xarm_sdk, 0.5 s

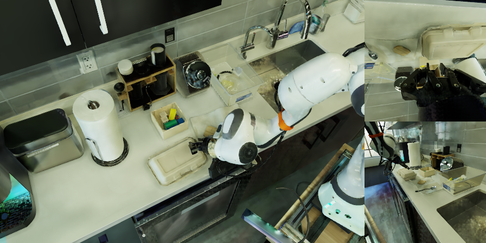R 529 267 128, 70 -8 -71, 22 97 10, 41. Camera 106 758 1164, 42 -41 -81, -70 -72 0
arm.set_servo_cartesian([529.1, 266.5, 128.0, 171.9, 44.0, 161.5])
arm.set_gripper_position(391)

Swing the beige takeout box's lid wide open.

arm.set_servo_cartesian([508.6, 270.8, 91.4, 162.3, 55.4, 152.3])
arm.set_gripper_position(388)
